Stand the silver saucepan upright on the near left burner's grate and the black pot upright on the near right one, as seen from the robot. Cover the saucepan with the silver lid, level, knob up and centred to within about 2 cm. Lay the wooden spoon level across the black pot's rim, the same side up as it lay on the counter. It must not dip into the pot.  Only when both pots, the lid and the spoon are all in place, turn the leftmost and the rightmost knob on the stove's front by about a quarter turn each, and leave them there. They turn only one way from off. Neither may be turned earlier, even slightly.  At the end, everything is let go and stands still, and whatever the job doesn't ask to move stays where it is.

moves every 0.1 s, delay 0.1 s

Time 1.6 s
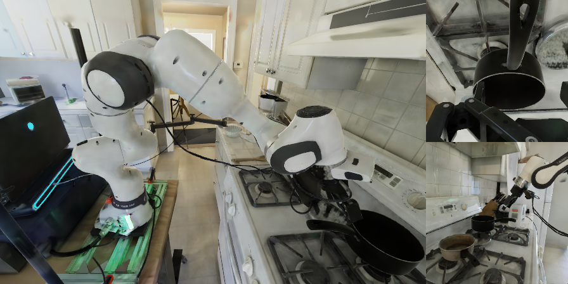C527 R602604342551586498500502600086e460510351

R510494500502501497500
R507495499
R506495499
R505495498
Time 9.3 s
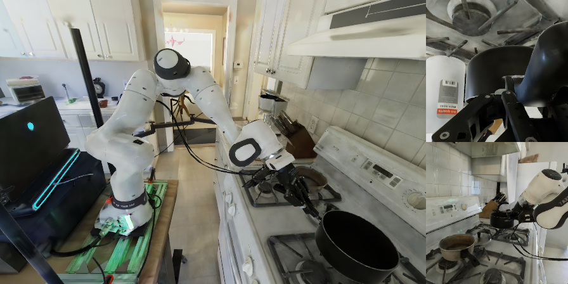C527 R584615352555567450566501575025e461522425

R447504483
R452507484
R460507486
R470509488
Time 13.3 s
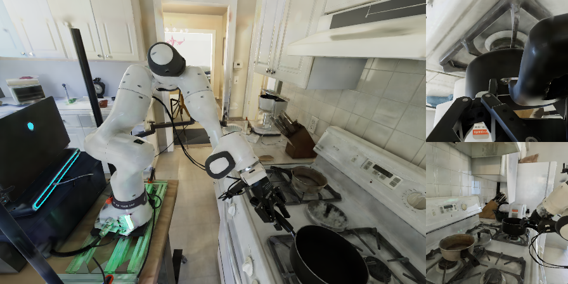C527 R564626346554568451567500574061e458517421

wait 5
R504487497501500501515
R507474496502500502515
R514466504505498504523
R521464516508496505513
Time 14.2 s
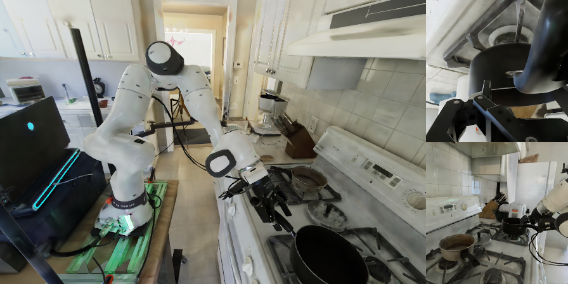C527 R564622344553568450568502573074e457516420

R526472530511492506511
R528480538512490506500
R527488543513489506500
R527492545513489506500
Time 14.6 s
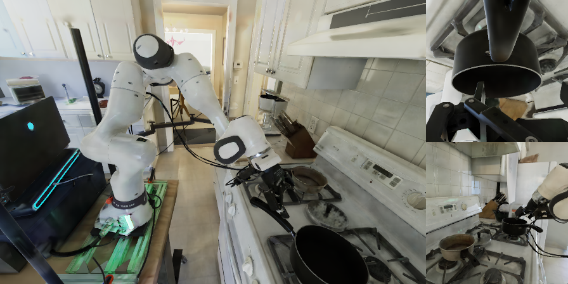C527 R570614350551574457564500577086e451511417

R527494546512489506500
R528495547512489505500
R530497547511489505500
R531498545511489505500
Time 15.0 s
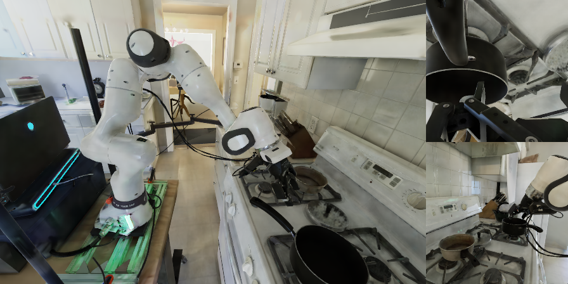C527 R576613363550581469556496582086e450507410

R532499543510490504500
R532498542510491504500
R532499541510492504500
R531500542511492505500
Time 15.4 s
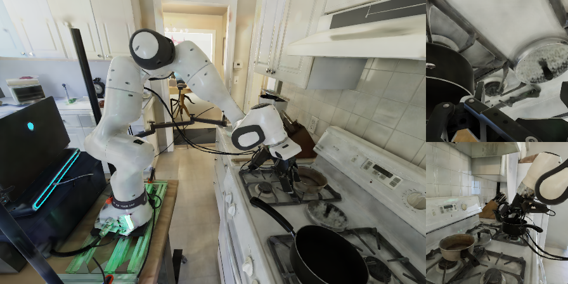C527 R584614375548585480549492587086e454507405

R531502542512493505500
R532504542512493505500
R532505541511493504500
R533508539510494504500
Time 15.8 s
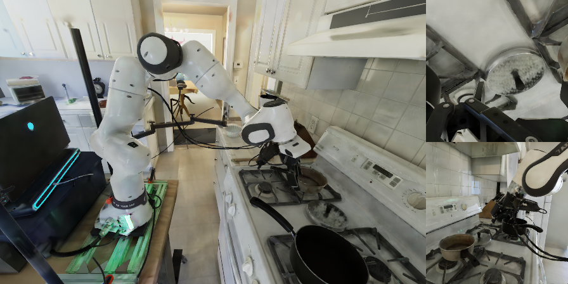C527 R591616387545589493542486589086e460508402

R526508528507496503500
R525511525506497503500
R523512523505498503500
R523511522505498503500
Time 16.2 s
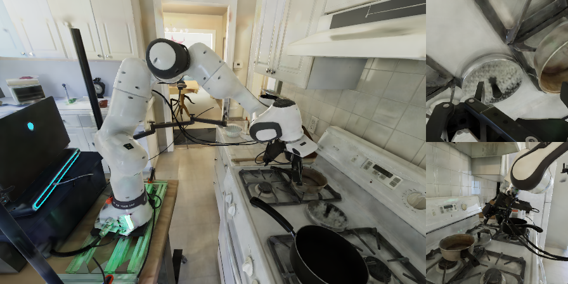C527 R597617395542591502538480590086e464511402

R521509518504498502500
R519509516504498502500
R517508514504499502500
R515507513504499502500
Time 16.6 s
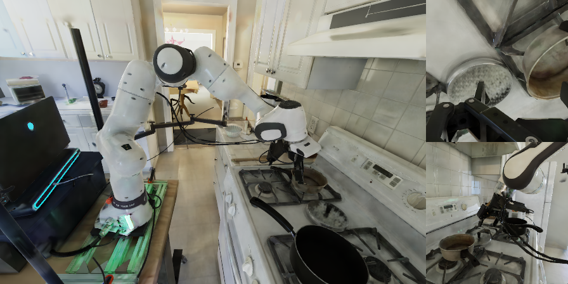C527 R600619400539592506536479591086e468514404

R514507512504499501500e514510497
R514506511504499501500
R513506511504499501500
R513506510503500501500
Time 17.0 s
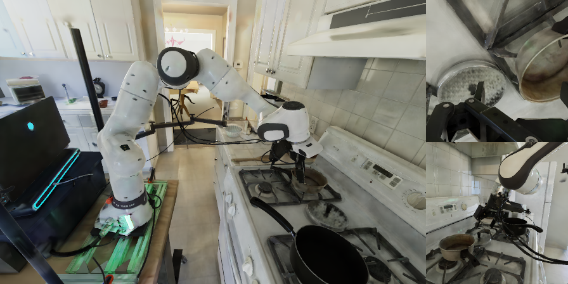C527 R603620403538592508535477591086e470516404

R511505509503500501500
R509505507
R508505506
R507504504
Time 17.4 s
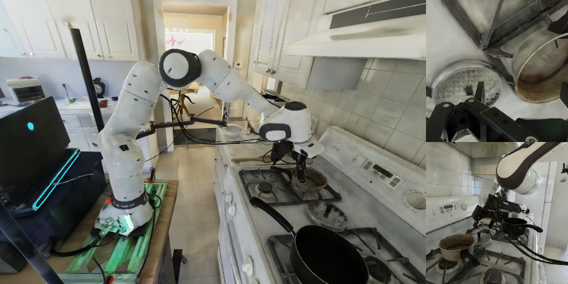C527 R604621404538592509535477591086e472517403

R506504504
R506503504
R505503503
R504502502
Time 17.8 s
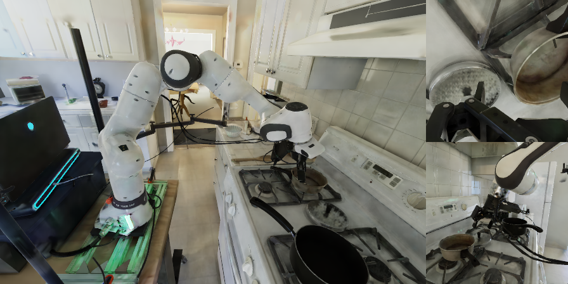C527 R605621405537592510535475590086e472517403

R502501501
hold
hold
hold
